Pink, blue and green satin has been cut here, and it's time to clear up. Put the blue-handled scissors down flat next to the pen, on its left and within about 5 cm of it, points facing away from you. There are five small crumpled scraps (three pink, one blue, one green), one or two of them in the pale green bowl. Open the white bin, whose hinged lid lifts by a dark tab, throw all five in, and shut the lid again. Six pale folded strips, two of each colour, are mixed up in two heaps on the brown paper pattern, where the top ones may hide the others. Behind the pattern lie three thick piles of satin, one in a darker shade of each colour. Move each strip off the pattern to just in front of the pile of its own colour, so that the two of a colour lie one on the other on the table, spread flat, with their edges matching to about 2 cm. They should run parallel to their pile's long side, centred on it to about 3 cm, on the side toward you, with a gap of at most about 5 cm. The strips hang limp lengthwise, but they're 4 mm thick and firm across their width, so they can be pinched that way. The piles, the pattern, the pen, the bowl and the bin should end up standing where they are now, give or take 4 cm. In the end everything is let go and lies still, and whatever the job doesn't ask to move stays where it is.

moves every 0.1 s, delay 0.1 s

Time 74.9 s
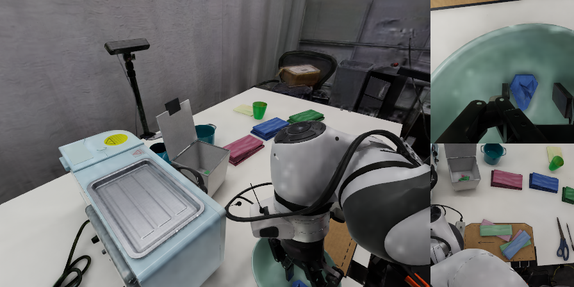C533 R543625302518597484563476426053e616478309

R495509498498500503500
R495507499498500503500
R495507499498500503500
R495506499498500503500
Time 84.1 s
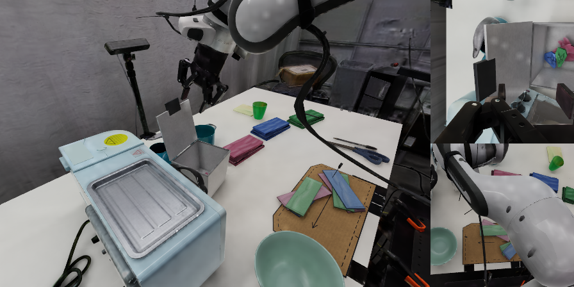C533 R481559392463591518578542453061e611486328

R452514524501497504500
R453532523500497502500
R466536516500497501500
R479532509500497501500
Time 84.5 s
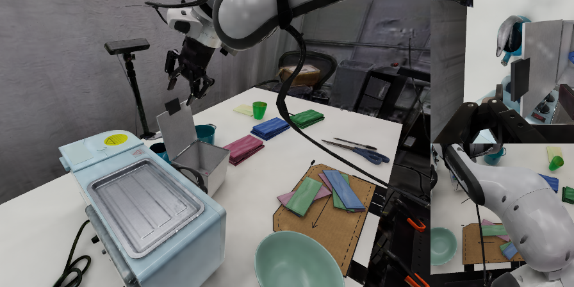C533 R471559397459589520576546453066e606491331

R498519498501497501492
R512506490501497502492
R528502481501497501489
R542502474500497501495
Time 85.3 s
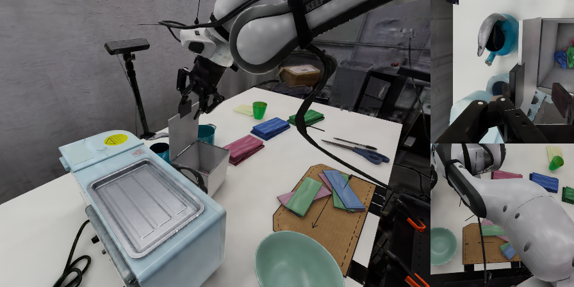C533 R481567390458589519576546454051e612485328

R547547475500498501515
R540552480500498501515
R531555486500498502520
R523556491500499502510
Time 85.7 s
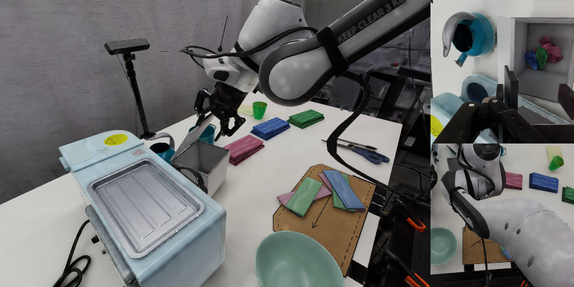C533 R493581382459589519577545454066e617480325

R515550496500499502511
R508546499
R503539502
R500534504
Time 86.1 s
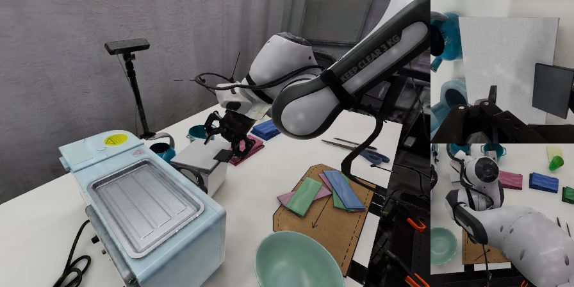C533 R499595379459589518577545454078e616481326

R505524501
R511517498
R518509494
R524503492
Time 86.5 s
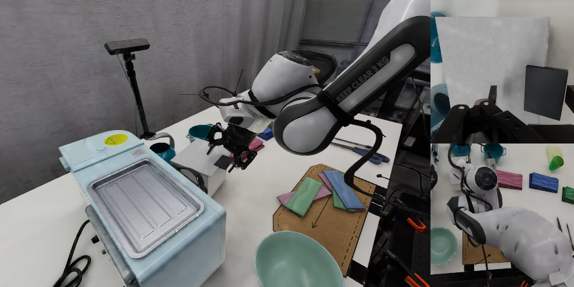C533 R501603377458589518577545454078e614483327

R520499494
R515496498
R509495501
R505496503
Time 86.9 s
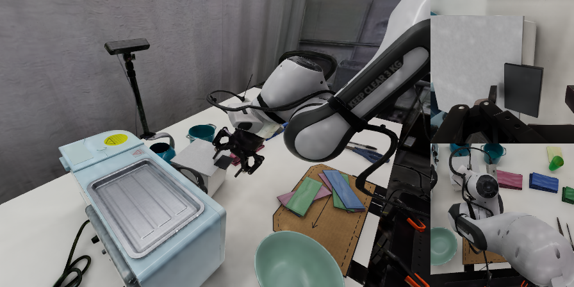C533 R505604375458589518577545454078e615482326

R504497504
R503498505
R503499504
R502499503
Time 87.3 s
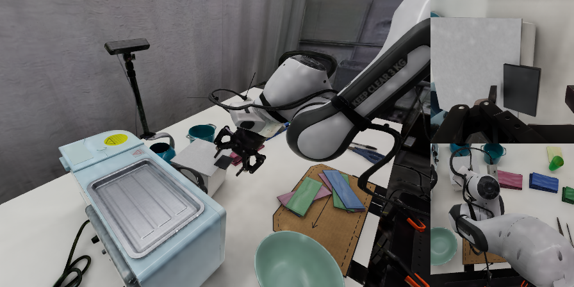C533 R506603375457589518576546455078e616481326

hold
hold
hold
hold
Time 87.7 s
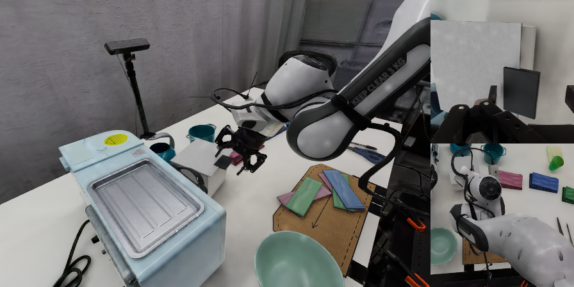C533 R506603376457588518576547455078e617481326

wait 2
R507498496
R515494491
R536489484499501497500
R555485478497502494500
R576487479495504489494
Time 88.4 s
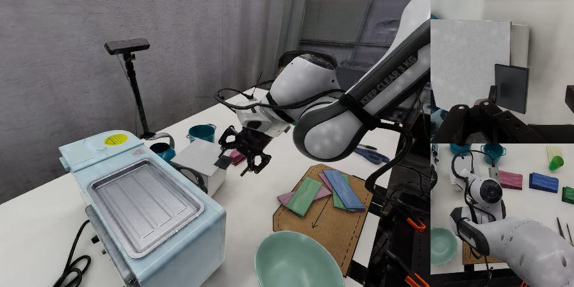C533 R511602373457589518577546455078e620479324

R591491482493506485494
R599500490491508481493
R600507496490509479500
R596518503489509479500
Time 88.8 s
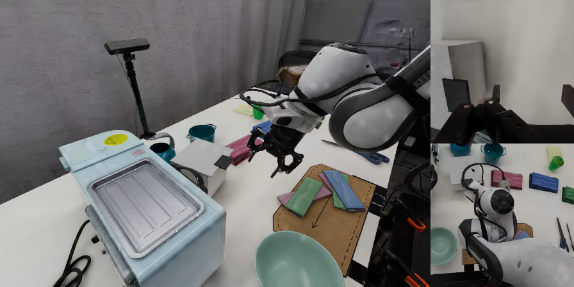C533 R534601369471595514579532448070e632471318

R591526508489510479500
R581539513490509481500
R571549516490508483500
R550553514493505487500
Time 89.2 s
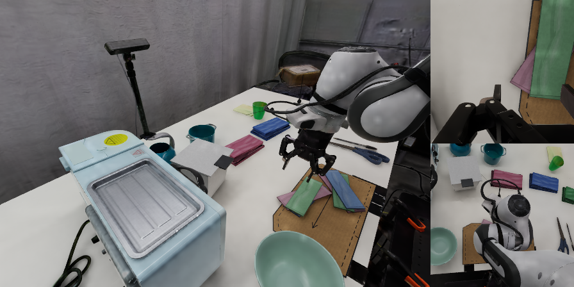C533 R561609371490599505578511438069e638469317

R531556512495503491500
R514547508498501494500
R503538508500500497500
R500528507
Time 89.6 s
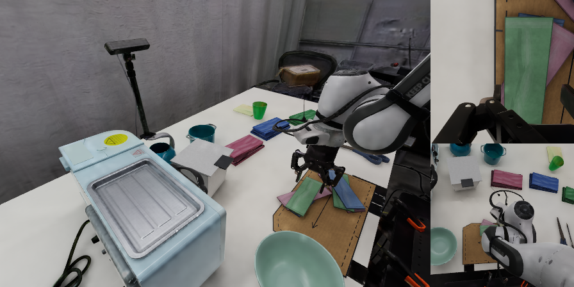C533 R572623371499600499576500435069e633472323

R499520507
R498513508
R498508508
R497505508
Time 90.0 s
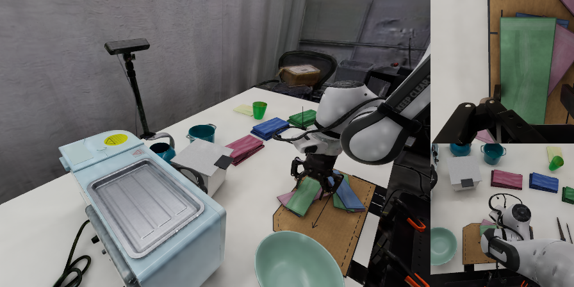C533 R573629371499600499576500435069e630474326

R497504508
R497504508
R497504508
R498504508
R498503507
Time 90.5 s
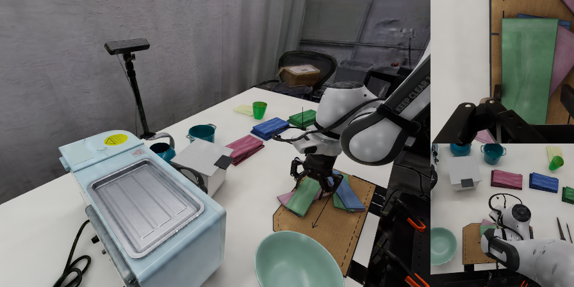C533 R573629372499600500576500435069e629475327

R498502504
R498501501
R498500499
R499499498
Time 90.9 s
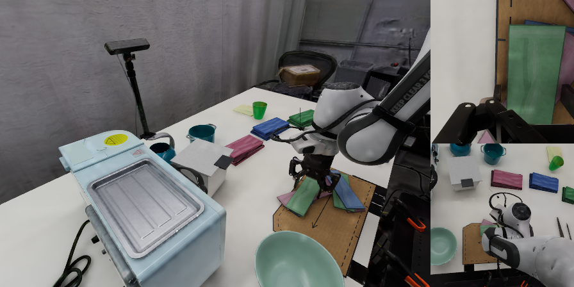C533 R573630373500600500577500436069e628475328

R500499498
hold
hold
hold
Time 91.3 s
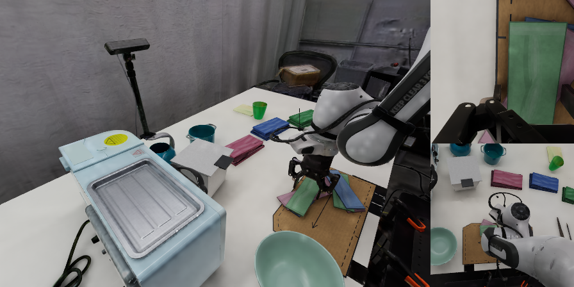C533 R572630373500600500576500436069e628475328

hold
hold
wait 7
R501499499500500500460
R501499500500500500460
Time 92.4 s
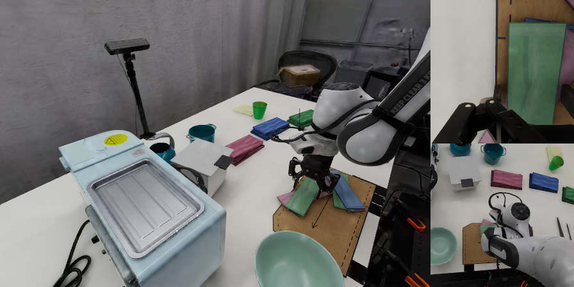C533 R572630373500600500576500435067e628475328

R501499500500500500460
R501499500500500500460
R501501499499500500460
R500500500499500500460
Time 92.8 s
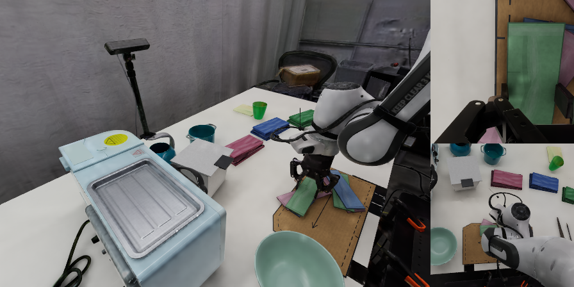C533 R572630373500600500576500435055e628475327

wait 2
R500489501
R500479501
R502454504
R504432506
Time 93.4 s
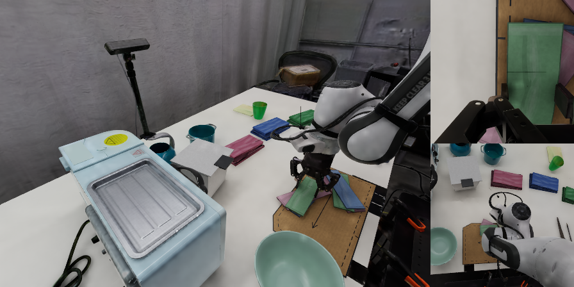C533 R572628373500600500576500435055e631474326

R514419522499501500490
R523415537500502500490
R535425554500502500490
R542438565499502499490
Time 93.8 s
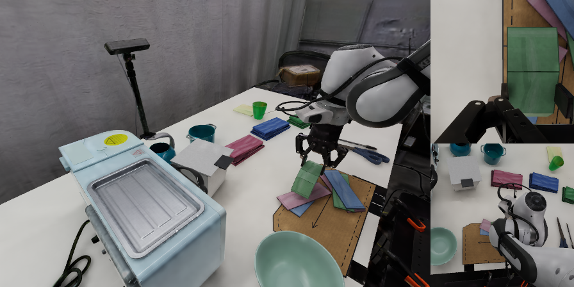C533 R575607380500600501574501433055e642468318

R545453573499502499490
R545464578499503498490
R544474581498503498490
R543480583498503498490
